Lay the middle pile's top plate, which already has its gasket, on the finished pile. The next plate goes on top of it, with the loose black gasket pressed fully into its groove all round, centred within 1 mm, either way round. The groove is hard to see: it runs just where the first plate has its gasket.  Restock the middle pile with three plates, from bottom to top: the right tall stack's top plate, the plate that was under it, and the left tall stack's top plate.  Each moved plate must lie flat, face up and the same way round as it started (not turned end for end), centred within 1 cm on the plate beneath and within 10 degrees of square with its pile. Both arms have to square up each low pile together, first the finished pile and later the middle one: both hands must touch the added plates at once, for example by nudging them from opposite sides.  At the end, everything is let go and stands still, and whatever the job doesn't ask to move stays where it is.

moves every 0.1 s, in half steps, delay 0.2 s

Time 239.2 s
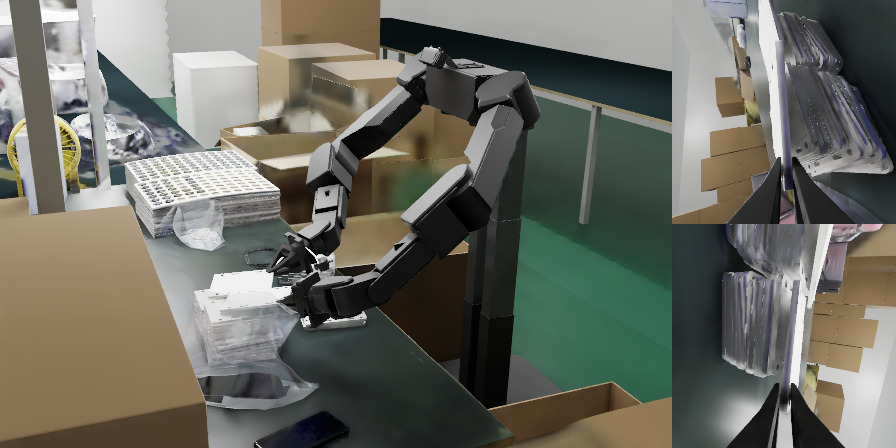C520 R458681675424531443475405481008e491638776 L468676625419532550527595483007e559610621

R530468558 L506458513
R539484563 L508474513
R543494564498500499500 L507482511
R549502564e512522566 L506484506
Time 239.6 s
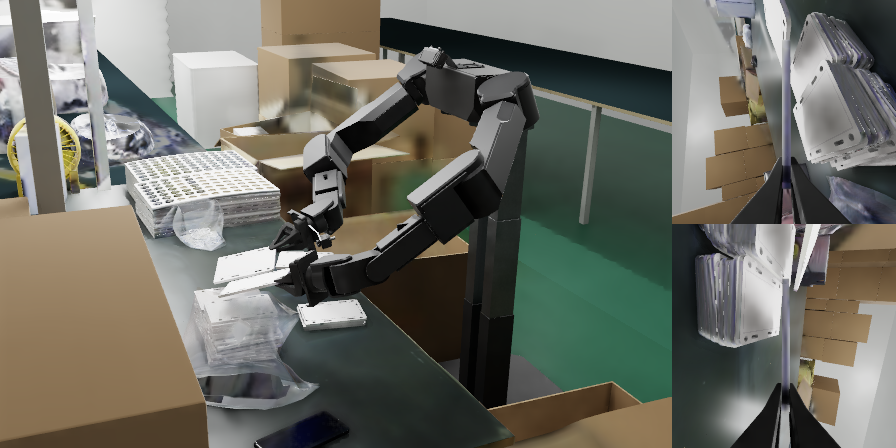C520 R461670683423530444476405482006e487635785 L467666626419531550527595484006e563602617

R550506567e514522567 L507490505
R536506549 L507492505
R527498548500502500500 L506492502
R533498555 L508492503
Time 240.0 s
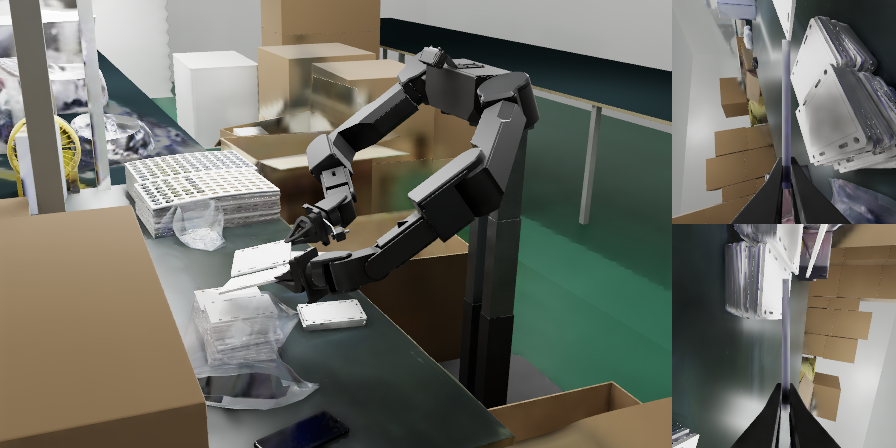C520 R469672695423531444475405482006e489638797 L467665627419531550526595484006e563601617

R544502567 L506494502
R534512553 L504496501
R536508549
R537500556497502501500
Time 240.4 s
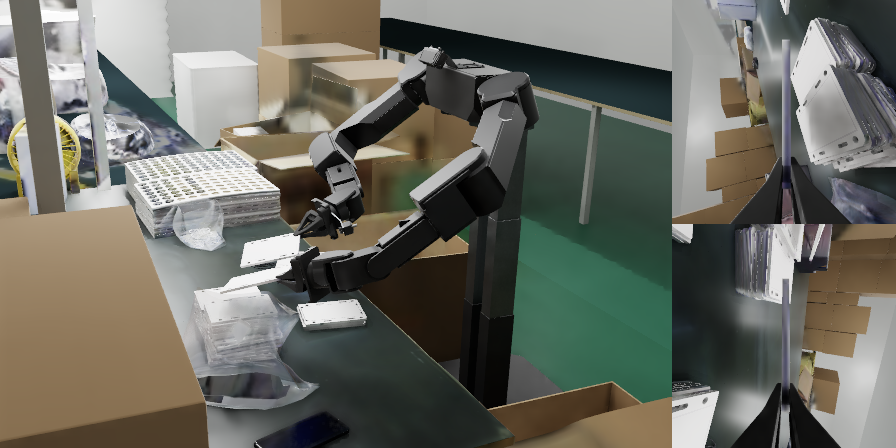C520 R474671705422531446475405482006e490639805 L468664626420531551526595484006e564601617

R544508573
R535512551
R534504548e522510546
R535500551e525510549
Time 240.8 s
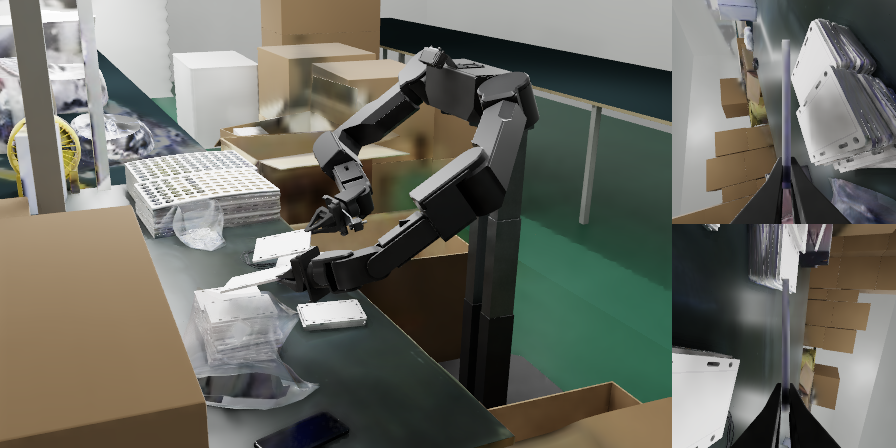C520 R481672715421530446475405483006e493640814 L468664627420531551526595484006e564601617

R537510562499504496500
R528506553
R518498526
R517508523
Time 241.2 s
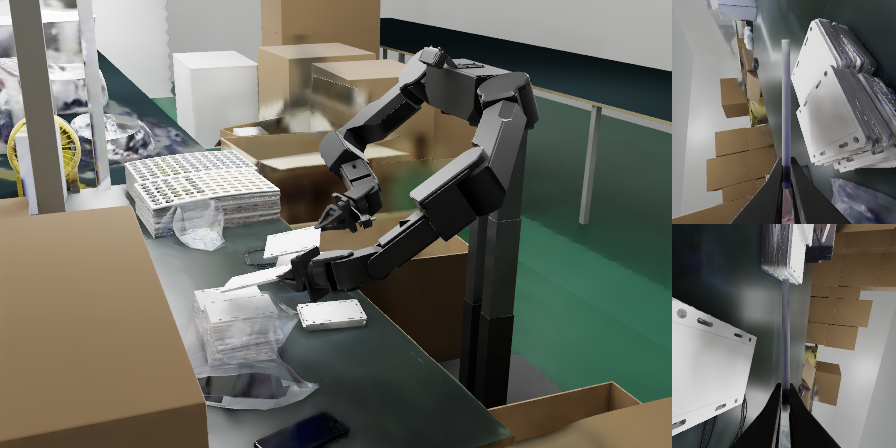C520 R486673724421530447475405483006e497642822 L468664627420531551526595484006e564601617

R515510524
R515516529
R513514524
R510510520
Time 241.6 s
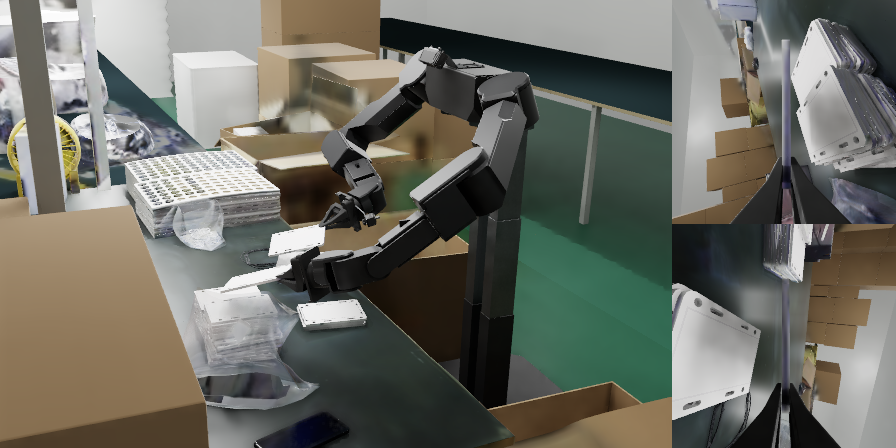C520 R489674728421530447475405484006e498642825 L468664627420531551526595484006e564601617

R510508519e517506519
R507512515e517508517
R505514510
R495510509
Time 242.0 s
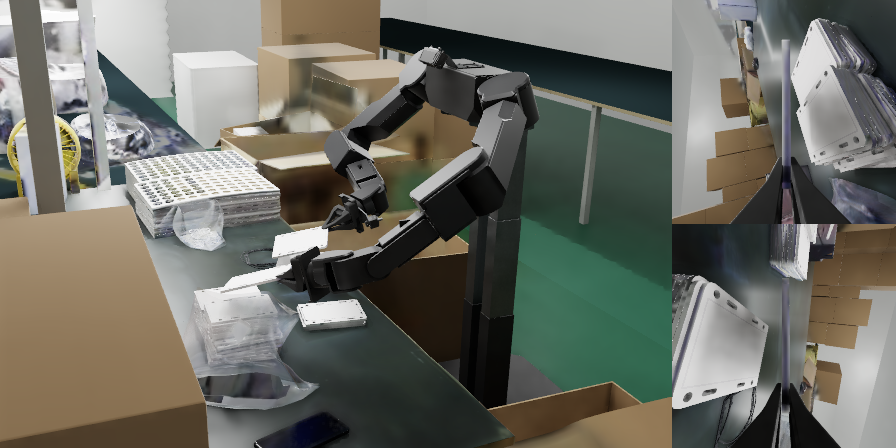C520 R491677730421530447475405483006e500643827 L468664627420531551526595484006e564601617

R493506508
R493508508
R495504509
R495504507
